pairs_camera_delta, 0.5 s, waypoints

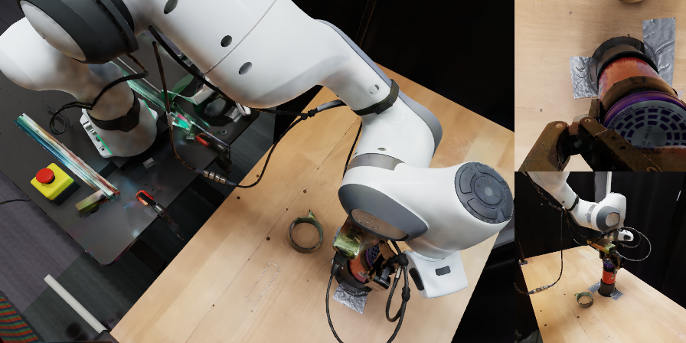R 238 177 653, 0 46 89, 53 -75 39, 72. Camera 795, 0 -45 -89

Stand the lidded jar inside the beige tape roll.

position x=-3 y=-23 z=-42 rotation rx=+0.4 ry=+0.5 rz=-0.1 grip=-39
